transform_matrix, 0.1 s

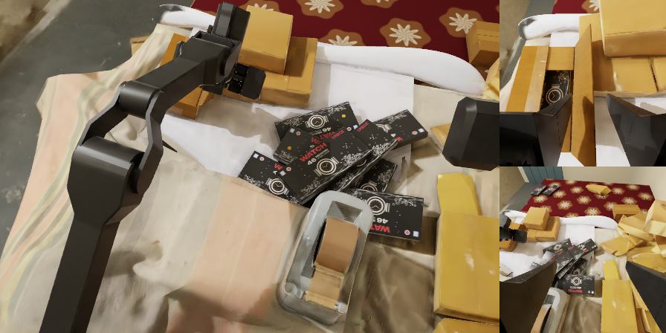R 356 -233 317, 76 2 -65, 2 -100 -1, 86. L 629 179 30, 61 19 -77, -3 -96 -26, 42. Camera 82 10 642, 47 8 -88, 18 -98 0
right matrix: 0.655 0.024 0.755 0.356 0.009 -1.000 0.025 -0.233 0.756 -0.009 -0.655 0.317; gripper: 0.086
left matrix: 0.793 -0.025 0.609 0.629 -0.179 -0.965 0.194 0.179 0.582 -0.262 -0.770 0.030; gripper: 0.042

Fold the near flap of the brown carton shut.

right matrix: 0.655 0.023 0.755 0.356 0.008 -1.000 0.023 -0.233 0.755 -0.008 -0.655 0.317
left matrix: 0.792 -0.022 0.609 0.630 -0.177 -0.965 0.195 0.193 0.584 -0.263 -0.768 0.032; gripper: 0.043
